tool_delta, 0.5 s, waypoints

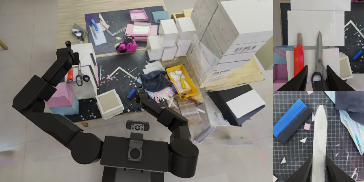R 58 1215 554, -4 94 34, 98 -2 17, 24. L -378 859 636, -4 94 34, 99 -2 16, 34. Camera 1266, 1 89 46, 100 -2 0

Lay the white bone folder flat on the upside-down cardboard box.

R510498485501503498496 L498500495501499502501
